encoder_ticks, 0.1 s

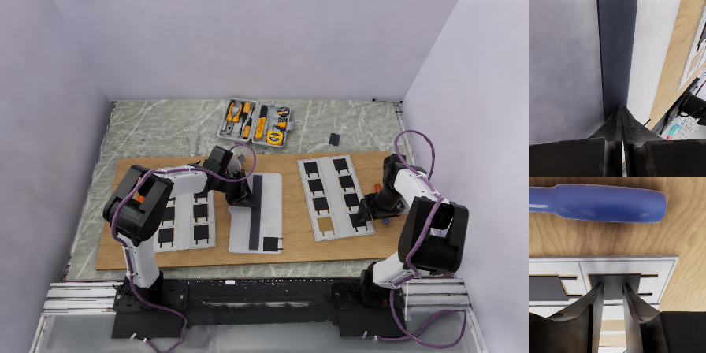R joints -13 89 50 -53 0 69, 228 -324 35, -2 1 -100, -99 -14 2, 18. L joints -28 109 58 -9 35 -43, 280 17 33, 8 -71 -70, 4 -70 71, 0. Camera -164 10 964, 50 -2 -86, -1 -100 2
1904,3060,2622,1444,2051,2837,18,1726,3287,2706,1944,2452,1564,0

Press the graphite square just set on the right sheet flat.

1904,3011,2634,1430,2052,2837,18,1727,3296,2707,1931,2442,1561,0
